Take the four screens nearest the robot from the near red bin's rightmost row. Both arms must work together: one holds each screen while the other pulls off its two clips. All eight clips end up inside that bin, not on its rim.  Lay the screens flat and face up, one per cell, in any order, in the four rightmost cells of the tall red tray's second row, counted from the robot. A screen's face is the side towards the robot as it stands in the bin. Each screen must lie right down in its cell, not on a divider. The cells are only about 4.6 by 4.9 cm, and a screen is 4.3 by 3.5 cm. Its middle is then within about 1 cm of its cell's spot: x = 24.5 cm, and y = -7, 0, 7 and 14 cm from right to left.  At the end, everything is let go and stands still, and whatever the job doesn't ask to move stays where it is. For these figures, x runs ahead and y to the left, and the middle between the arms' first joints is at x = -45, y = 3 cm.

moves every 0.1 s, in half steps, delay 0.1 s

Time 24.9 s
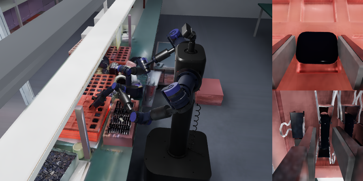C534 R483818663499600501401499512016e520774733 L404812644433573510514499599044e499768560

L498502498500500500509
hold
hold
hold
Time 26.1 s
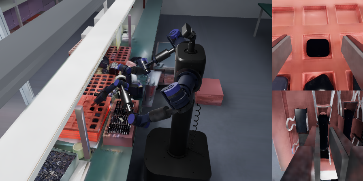C534 R483811663500600500401500513010e521774733 L413798642433571521528498596053e496770547

R501444506472500504491 L595456453505556505500
R502464512454500506491 L602452452505562507500
R505474522439502508491 L603454458505562507500
R505476526426502508491 L605456468507562507500
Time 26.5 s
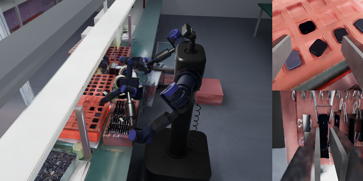C534 R483801664496597474401499512010e526777741 L433788634443567548564499577053e498776522

R506476529424502508491 L602464504509558505500e515500419
R508476529424504508491e661562575 L600474537508556503500e507498463
R508478529424504506491e663550543 L602476565510556503479
R510478527426502506491 L599480575510554501479
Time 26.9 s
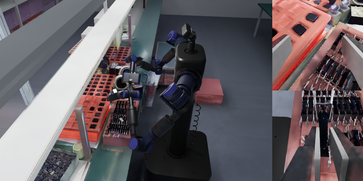C534 R485793669489559420401498512010e558792760 L459780640473560575594498535038e498775507

R507482523440502504491 L599480579510554501494
R506486517454502502491 L598480580510554503500e477486539
R503492508474502501491 L581484566508544501500e482492545
R503498504490502499491 L568486553506536499500
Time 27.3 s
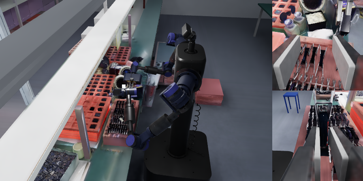C534 R486791673487530405401499513010e576796760 L476778653500555584600500501034e494772510

L539490531504522499500
L516494512502508500500
L504500503
Le505506505
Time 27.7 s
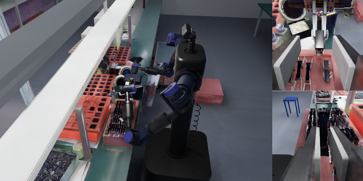C534 R486791673487527405401500514010e578796760 L483776659511553584599500487034e491770515

Le507506505
hold
hold
hold
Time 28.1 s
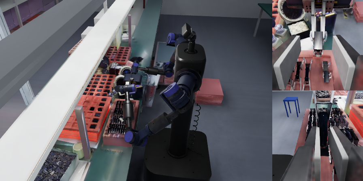C534 R486791673486527405401500514010e578796760 L483775659512553584599500486034e492771516

L503504506
L504506512
L506514527
L509524539
L510518529500498502500
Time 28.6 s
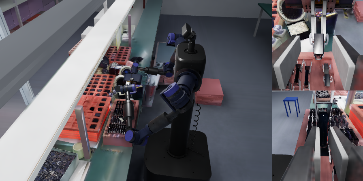C534 R486791673486527405401500514010e578796760 L484779664511553584599500486034e493772519

L506510517e515514518
L503506508500500500467
L502500502500500500467
L500500500500500500486
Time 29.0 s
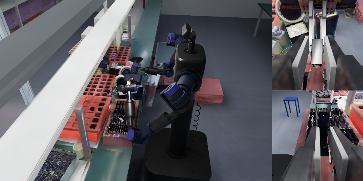C534 R486791673487527405401499514010e578796760 L485780667510553584599501487016e494773522

L500500500500500500486
L500500500500500500486
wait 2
L500498500
L500496500
L500484500
L498472500500498502490
L498468500
L498468500500498502490
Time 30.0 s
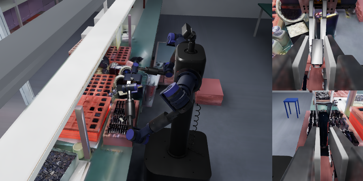C534 R486789672486525404401499514010e578797759 L485778666510554584599502488015e493773523

L496474503
R498504500 L498480502e504504512
L500484502e507506509
L500492502
